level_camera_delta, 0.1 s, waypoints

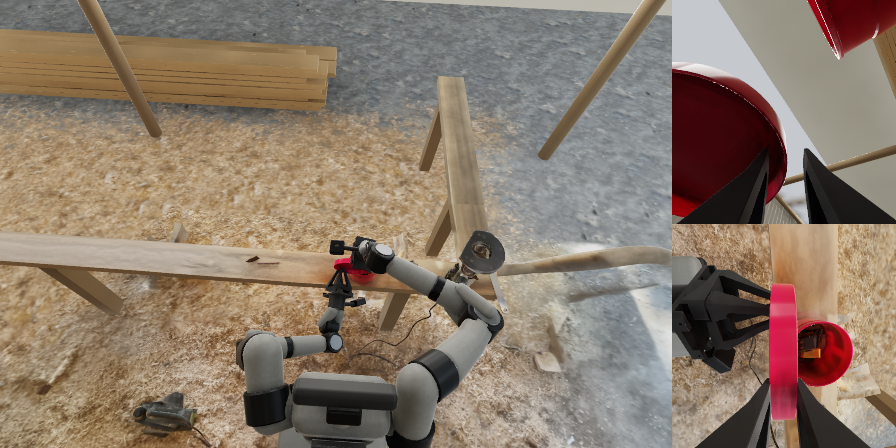R 90 1099 551, -22 96 17, 13 -15 98, 16. L 43 1205 564, 13 -14 98, -53 83 19, 24. Camera 1357, 2 85 53, 100 -2 0

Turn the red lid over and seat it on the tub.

R503505500516498498484 L485502452499500501501
